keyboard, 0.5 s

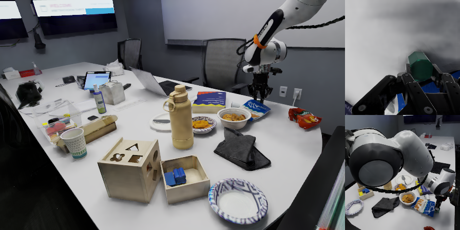R 434 445 1010, 0 100 -4, 56 -3 -83, 38. Camera 484, -4 43 90, 99 10 0

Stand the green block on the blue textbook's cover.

> r2 s1 x38
